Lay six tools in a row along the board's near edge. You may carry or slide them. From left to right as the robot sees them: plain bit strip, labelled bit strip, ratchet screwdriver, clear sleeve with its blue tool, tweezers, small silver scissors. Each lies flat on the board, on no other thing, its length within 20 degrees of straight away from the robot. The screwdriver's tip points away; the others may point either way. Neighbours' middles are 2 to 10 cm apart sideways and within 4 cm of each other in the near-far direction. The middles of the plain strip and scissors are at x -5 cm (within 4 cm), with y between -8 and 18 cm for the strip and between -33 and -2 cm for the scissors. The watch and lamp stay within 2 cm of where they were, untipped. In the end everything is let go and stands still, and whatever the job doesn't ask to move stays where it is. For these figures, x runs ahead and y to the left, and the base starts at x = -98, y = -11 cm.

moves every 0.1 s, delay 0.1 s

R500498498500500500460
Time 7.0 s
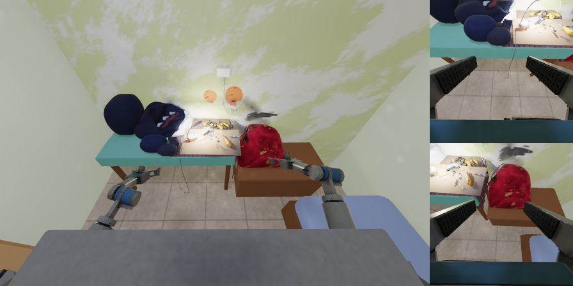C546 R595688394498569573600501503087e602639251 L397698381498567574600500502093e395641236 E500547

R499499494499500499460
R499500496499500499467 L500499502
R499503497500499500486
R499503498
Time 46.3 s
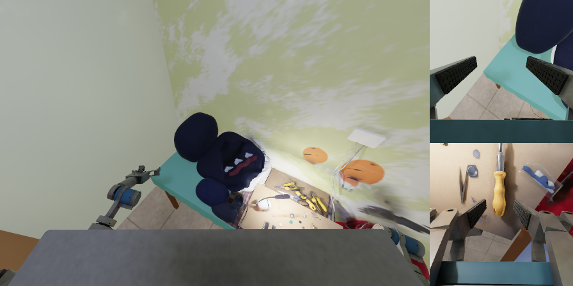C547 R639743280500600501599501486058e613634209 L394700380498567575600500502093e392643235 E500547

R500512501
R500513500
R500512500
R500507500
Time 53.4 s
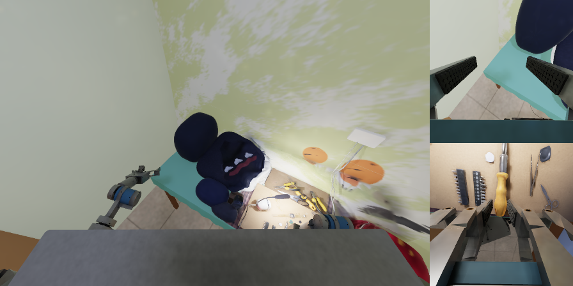C547 R590739288499600500592501461031e597639211 L394700380498567575600500502093e392643235 E500547

R501487500500482500500
R500487500500482500500
R501488500500482500500
R501493501500490500500
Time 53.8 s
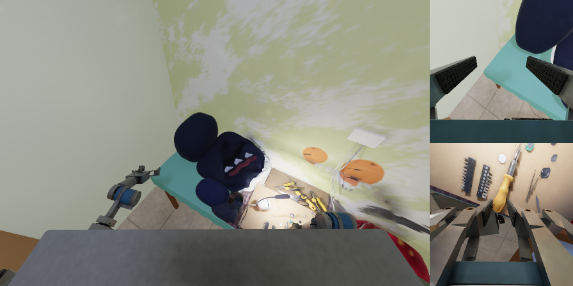C547 R590734287499600500599501489031e603638211 L394700380498567575600500502093e392643235 E500547

hold
hold
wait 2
R503502498500499500500e501499497
R511508495500496501500e503497494
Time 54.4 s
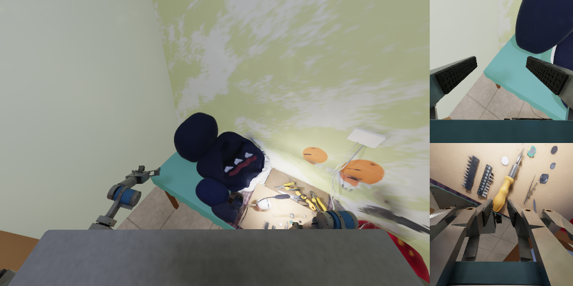C547 R591734287499600500600501494031e606637210 L394700380498567575600500502093e392643235 E500547

R521514491500492501500e506496491
R532518486499490501500e509494488
R539520483499489500500e510493487
R543519482500489500500e511491486
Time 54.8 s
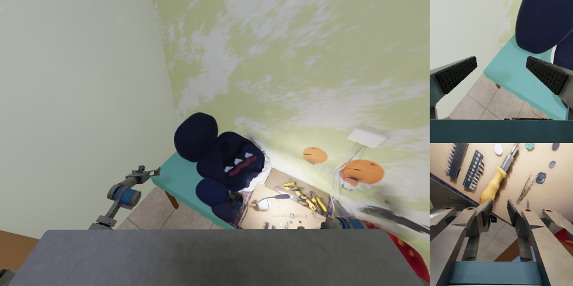C547 R603741282499600500600502508031e608635207 L394700380498567575600500502093e392643235 E500547

R544517482501490500500e511491486
R542514483501491499500e509492488
R533510486500493499500e507494491
R520506492500496499500e505496495
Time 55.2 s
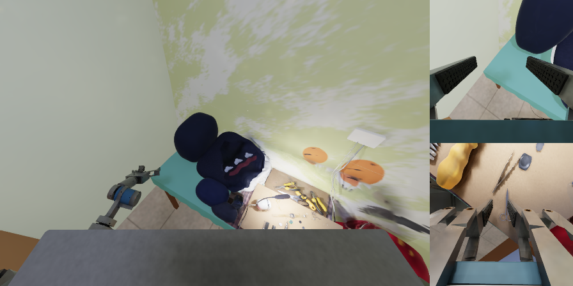C547 R620747275499600500597501523031e612632202 L394700380498567575600500502093e392643235 E500547

R508502497e502498497
hold
hold
hold
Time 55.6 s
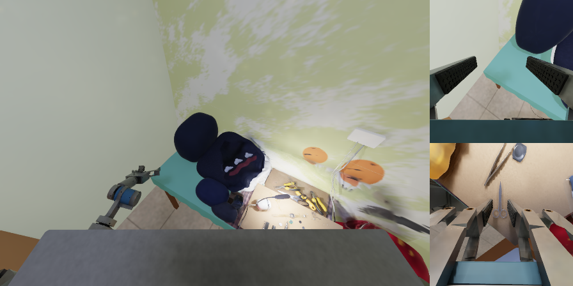C547 R622748274500600500597500524031e613632201 L394700380498567575600500502093e392643235 E500547

hold
R500504500
R500508499
R500507498
R500506500
R500507500
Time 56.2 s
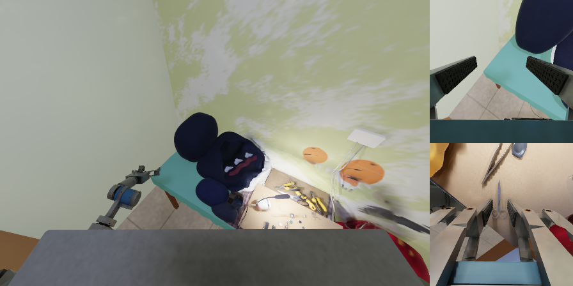C547 R623751274500600501597500524031e612632202 L394700380498567575600500502093e392643235 E500547

R500504500
R500503500
R500503501
R500502500
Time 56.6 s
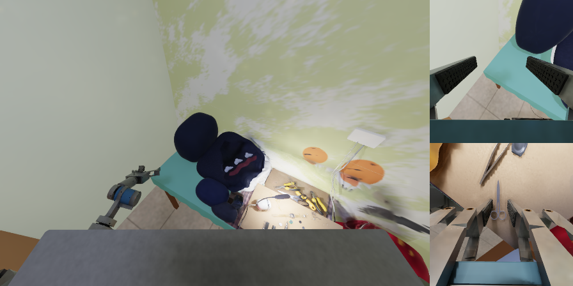C547 R623752274500600501597500523031e612632202 L394700380498567575600500502093e392643235 E500547

R500502500
R500501500500499500468
R500500500500499500468
R500500500500500500482
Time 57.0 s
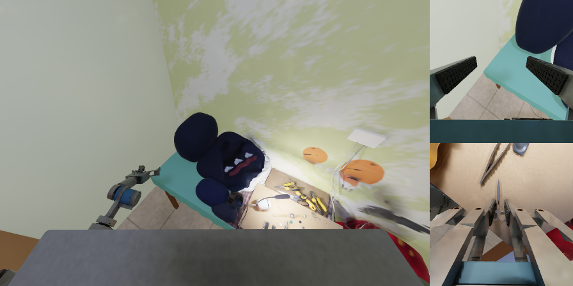C547 R623752274500600500597500524009e612632202 L394700380498567575600500502093e392643235 E500547

R500500500500500500492
R500500500500500500492
R500500500500500500492
R500498500
R500495500
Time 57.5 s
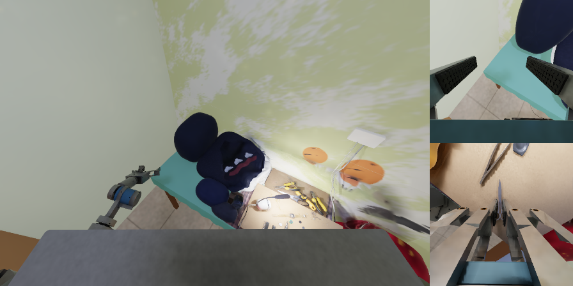C547 R622752274500600501597500525009e612632202 L394700380498567575600500502093e392643235 E500547

R500493500
R500491499
R500490500500509500492
R500490500500517500492
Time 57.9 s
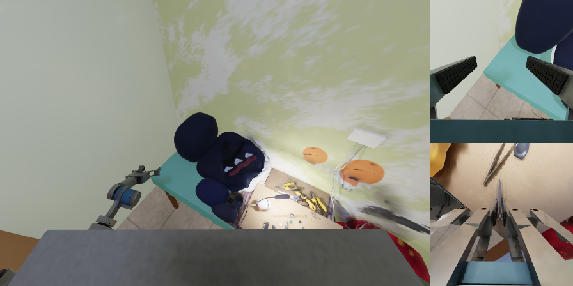C547 R622748274500600501598500519009e612632201 L394700380498567575600500502093e392643235 E500547

R499495500500509500492
hold
hold
hold
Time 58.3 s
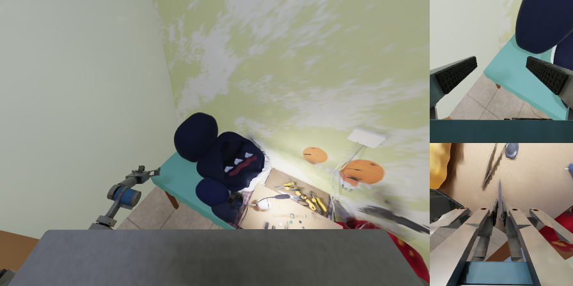C547 R622747274500600501599500511009e610632201 L394700380498567575600500502093e392643235 E500547

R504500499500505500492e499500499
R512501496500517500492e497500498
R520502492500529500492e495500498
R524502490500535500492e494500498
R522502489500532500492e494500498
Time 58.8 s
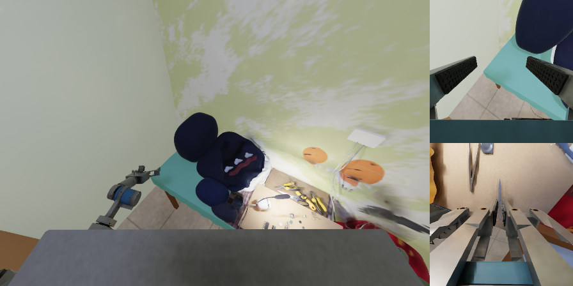C547 R630748272500600501596500471009e609632201 L394700380498567575600500502093e392643235 E500547

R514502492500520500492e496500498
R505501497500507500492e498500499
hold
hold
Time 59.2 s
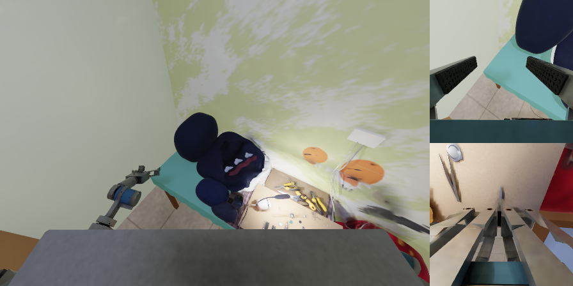C547 R633748270500600501589500455000e608632200 L394700380498567575600500502093e392643235 E500547

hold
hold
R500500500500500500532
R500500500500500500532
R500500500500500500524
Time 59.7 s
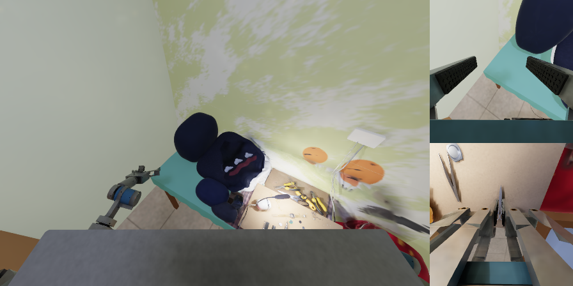C547 R633748270500600501589500455025e608632200 L394700380498567575600500502093e392643235 E500547

R500500500500500500507
hold
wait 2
R499503497500501500500
R498505495
